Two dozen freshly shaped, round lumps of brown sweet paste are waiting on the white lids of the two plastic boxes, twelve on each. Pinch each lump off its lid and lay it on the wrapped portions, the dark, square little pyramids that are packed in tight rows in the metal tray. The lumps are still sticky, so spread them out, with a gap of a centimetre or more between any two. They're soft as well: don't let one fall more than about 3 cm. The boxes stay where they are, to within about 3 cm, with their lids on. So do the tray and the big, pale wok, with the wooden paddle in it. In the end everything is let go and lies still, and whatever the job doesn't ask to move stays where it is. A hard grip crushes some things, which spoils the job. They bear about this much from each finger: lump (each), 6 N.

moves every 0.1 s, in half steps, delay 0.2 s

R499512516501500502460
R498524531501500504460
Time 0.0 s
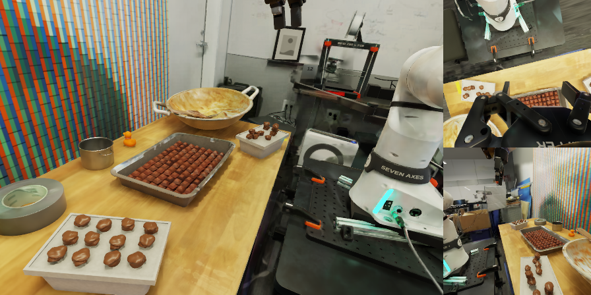C526 R534504390527596495444511418083e631437366

R497552570502502506460
R499576606503502510462
R503598635504502512471
R506610648502502513480
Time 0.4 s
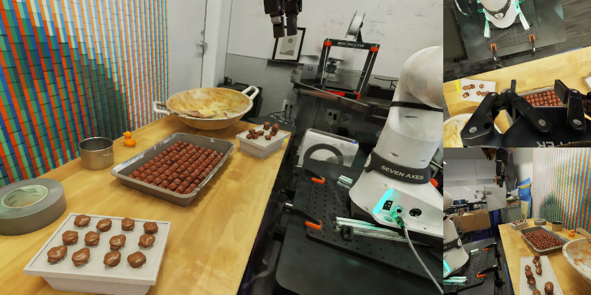C526 R533508394525597495443510418059e631436367

R506616652504502512489
R506616652505500514500
R505616651505500514500
R505614651505500514500
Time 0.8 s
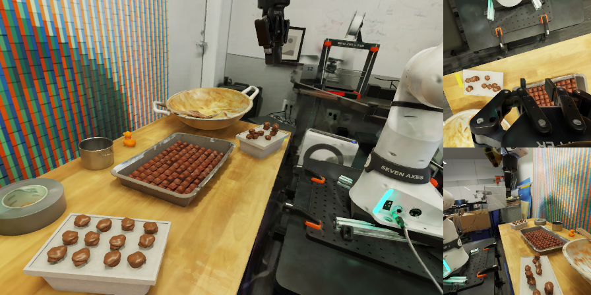C526 R534524415519598495441507420034e628436369

R504614652504500512500
R502614653504500512500
R502614653504500512500
R500614654506500511500
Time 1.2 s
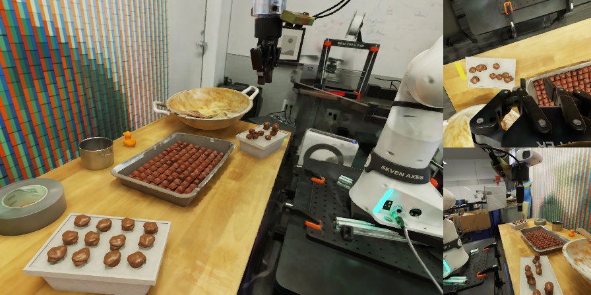C526 R535541437511599497439504421034e620434375

R500606644506500511500
R498598634506500511500
R492578613504500509500
R489562596502500509500
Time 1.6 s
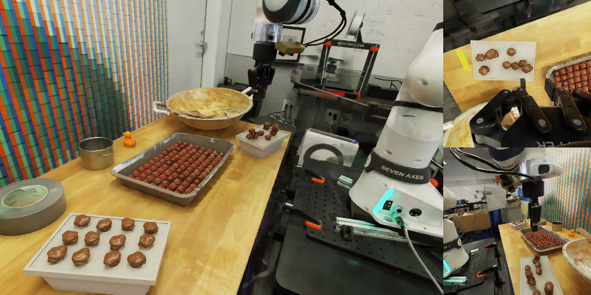C526 R536558458504600499438502422034e608434386

R487542570
R488526551
R490512533
R490502523
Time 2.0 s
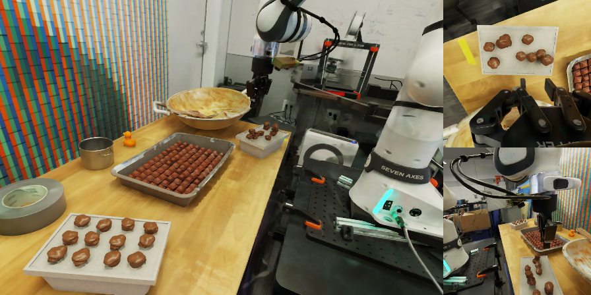C526 R537568470502600500438501422034e599436395

R491496514
R492494513
R492494513
R492496513
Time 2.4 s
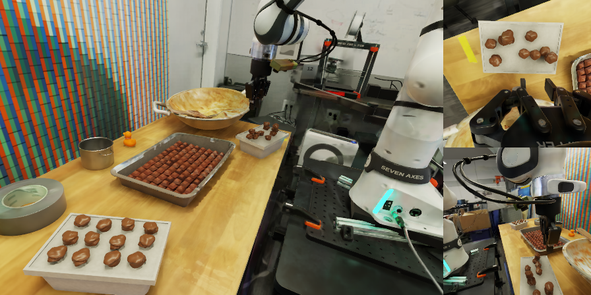C526 R536569472502600500438501422034e597437396

R494496512
R496500508
R498502504
hold
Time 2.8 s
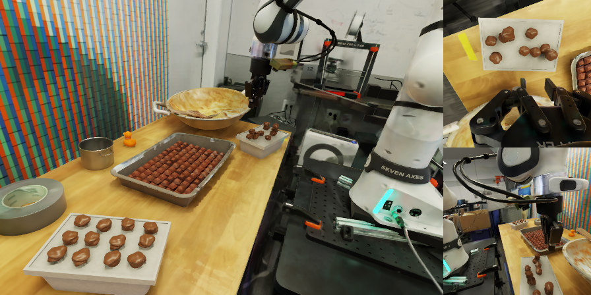C526 R536569473500600500438500422034e597437397

hold
hold
hold
hold
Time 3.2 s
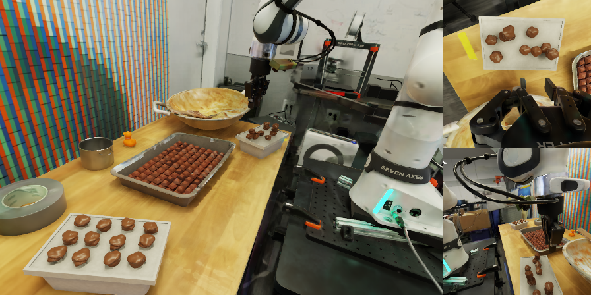C526 R535569474500600500438500422034e597437397

R499508486500506500509
R498516474500512500509
R498536447500524500507
R496552421500534500500
R497554412500534500494
R498548414500530500494
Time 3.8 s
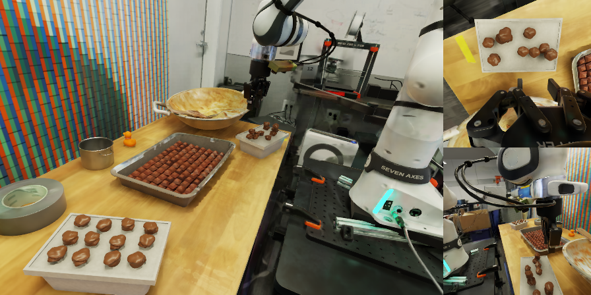C526 R535571472500600500433500426044e596437397

R503534433500520500500
R505522449500514500500
R506510465500508500500
R505502476
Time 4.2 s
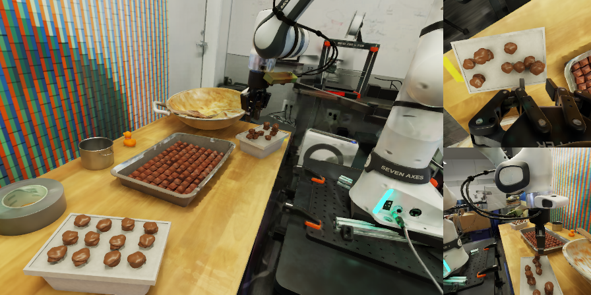C526 R534579462500600500425500434037e595437396

R504498482
R502498483
R502498483
R502498483
R502496483
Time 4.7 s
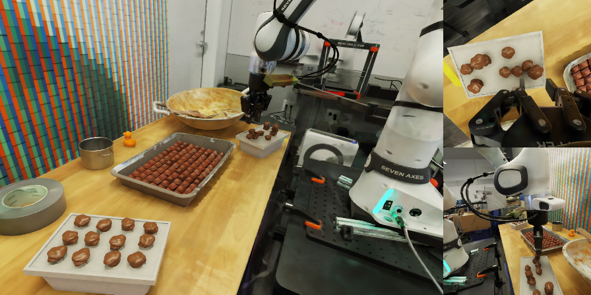C526 R535580460500600499424500435037e595437396

R502494486
R503494490
R503494498
R503496500
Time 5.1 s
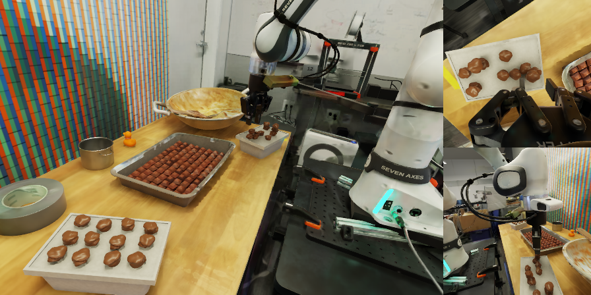C526 R535580458500600499423500436037e595437395

hold
hold
R502502503
R502502503
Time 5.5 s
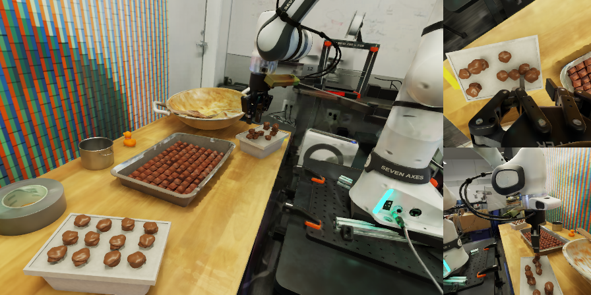C526 R535579458500600500423500436037e597437395

R502502503
R502502503
R502502503
R502502503
R502502503
R501502504
R501502504
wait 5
R495512504
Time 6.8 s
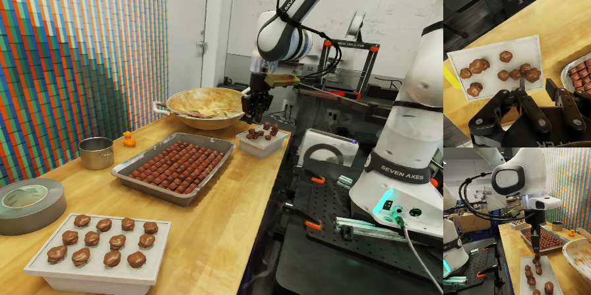C526 R535579458500600500423500436037e596437395

R493522508
R492532509
R492540509
R490540507
R489536506
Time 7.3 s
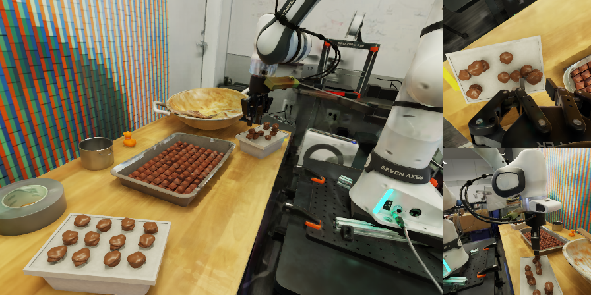C526 R536582458501600500423500436037e595437396

R488528504
R487518502
R489510498
R492506496
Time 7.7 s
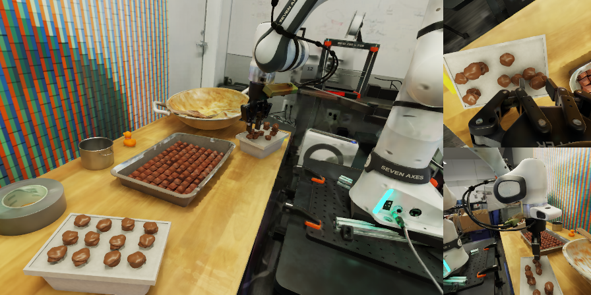C526 R536587459502600500423502436037e591439399

R491502494500500503487
R489500496500500503487
R489500496500500503489
R489500496
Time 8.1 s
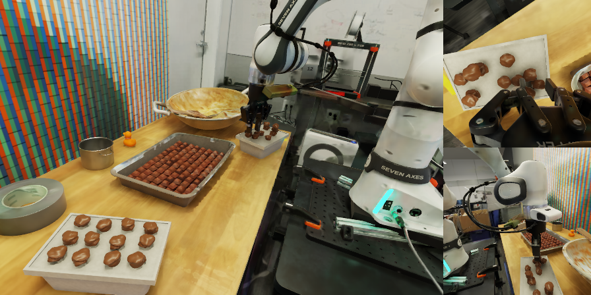C526 R536588459502600500423502436031e590439399

R489500496
R491500494
R492500496
R495500496
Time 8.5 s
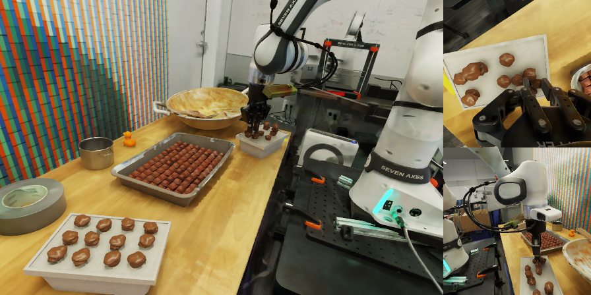C526 R536588459502600501423502436024e590439399

hold
hold
hold
R502494499
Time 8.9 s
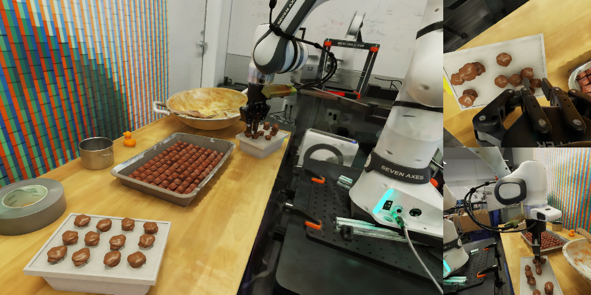C526 R535588458501600500422501437024e590439399

R506488498
R506476498
R504464499
R503458500
R501458502
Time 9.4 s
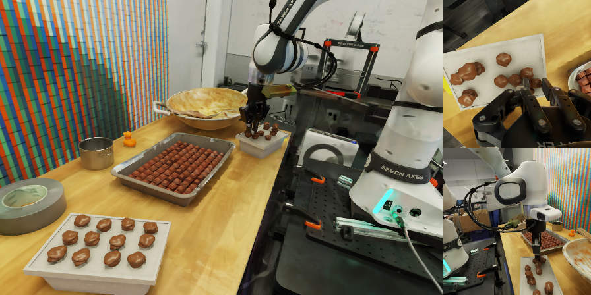C526 R535587458501600500423501437024e590439399

R504466499
R509474498
R510480497
R512484496
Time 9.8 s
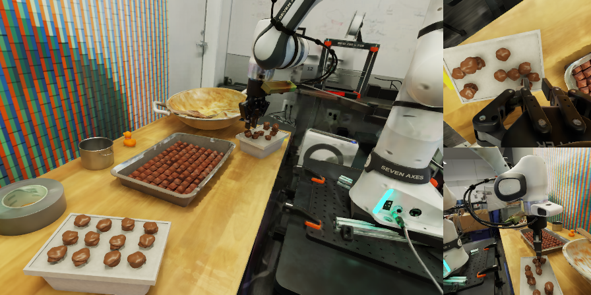C526 R533584459499600501423500437024e592438398

R512484496
R512484496
R512484499
R508488501
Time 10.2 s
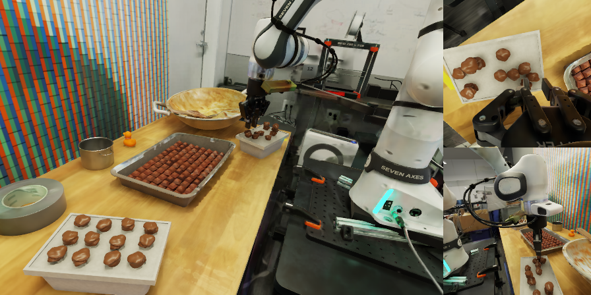C526 R534584459499600500423500437024e593438397

R507494502
R503498500
hold
R500504497
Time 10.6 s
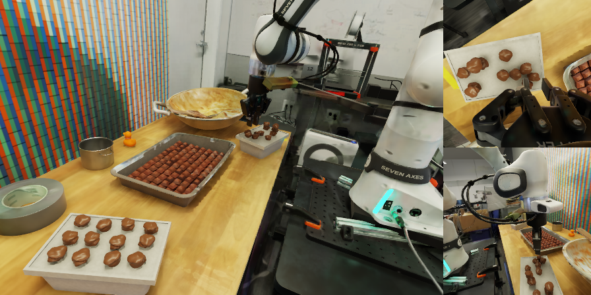C526 R535581459501600500423500436024e594437396

R500504497
R500504497
R500504497
R502504499
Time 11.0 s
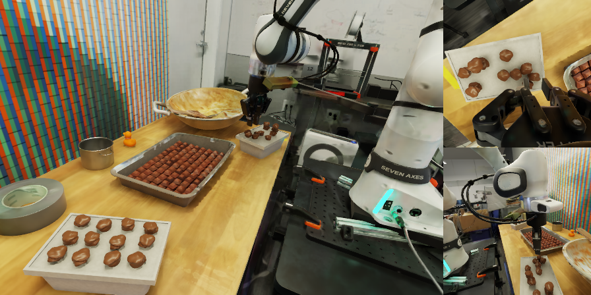C526 R535581459501600500423501436024e594437396

R502504499
hold
hold
hold
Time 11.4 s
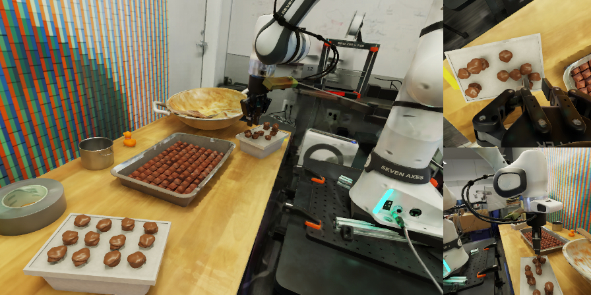C526 R535582458501600500423501436024e594437396

hold
hold
R508500517501498502513
R518498531501496502513
R545494567501492502511
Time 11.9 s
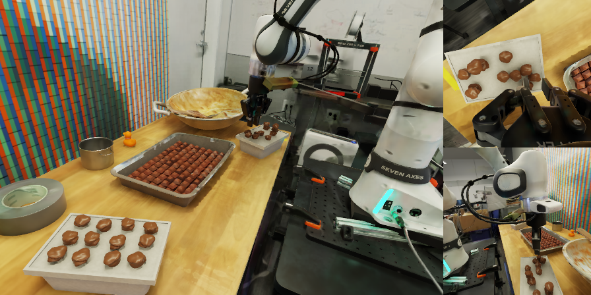C526 R535582458501600500423501436025e594437396

R565492597501488502500
R575488617501484502500
R574488622498484501500
R561492605498486501500
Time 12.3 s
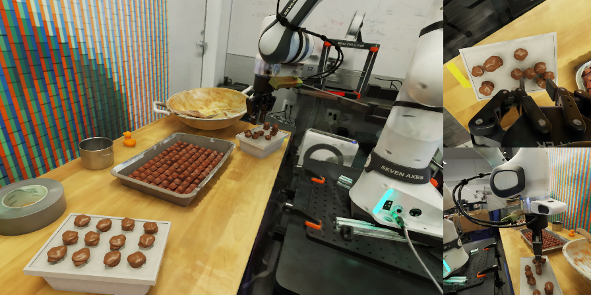C526 R542581466501600501424501435037e595437398

R545496587496488501500
R524500559496490501500
R510500540496492501500
R498502524496496501500
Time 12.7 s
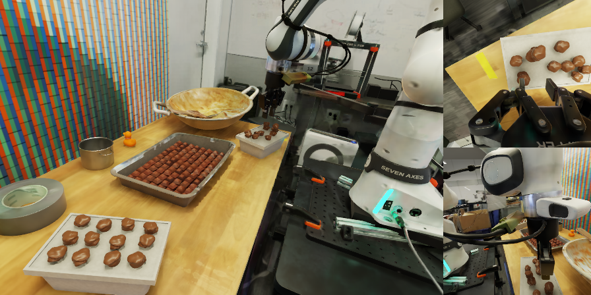C526 R553579481501600502428502431037e597438401

R494502515495496504500
R493500510
R494500509
R494500509
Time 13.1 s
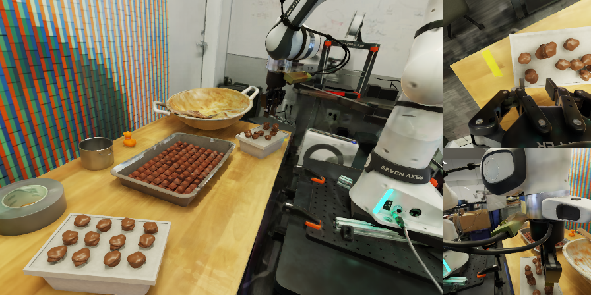C526 R554579484501600502429502429037e596439403

R496500508
R495500506
R496500505
R496502501
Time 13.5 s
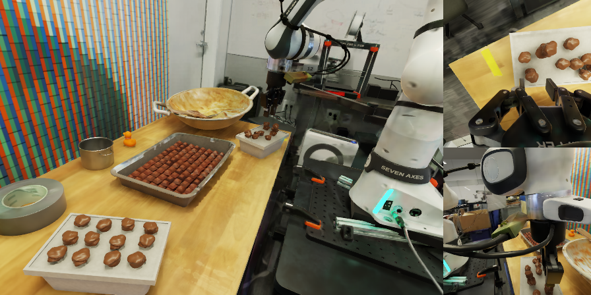C526 R554579485500600501430501429037e596439403

R496502498
hold
hold
hold
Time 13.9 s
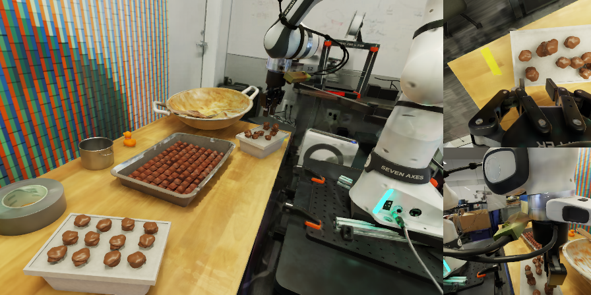C526 R554579485500600500430500428037e595439404

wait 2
R500510503
R496522505
R496536505
R495548506
R496550511
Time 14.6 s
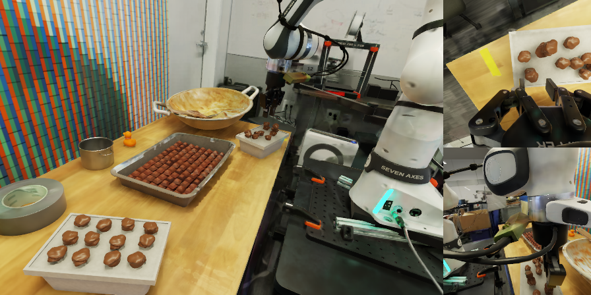C526 R554580484500600499430499429037e594440405

R496548511
R497536512
R495526514
R497514510
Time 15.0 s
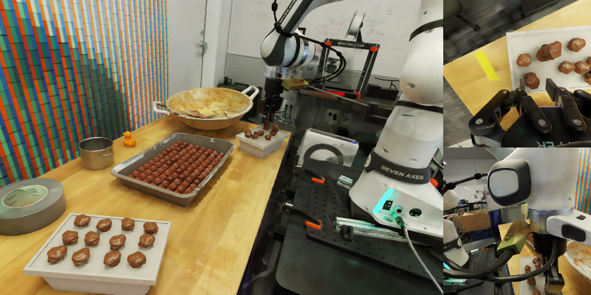C526 R554587484500600498430499429037e591442408

R499508506
R499504506506500501486
R499502506506500501486
R499502506506500501488
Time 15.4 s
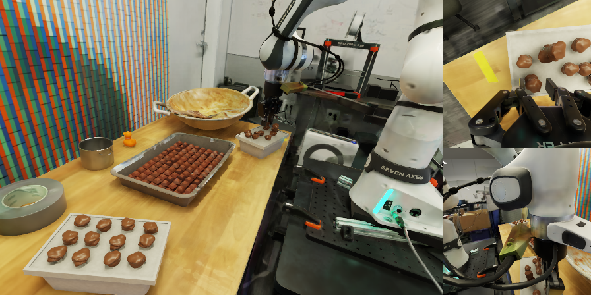C526 R554589484501600498430499429036e590443409

R499502506
R499502506
R499502506
R501502504
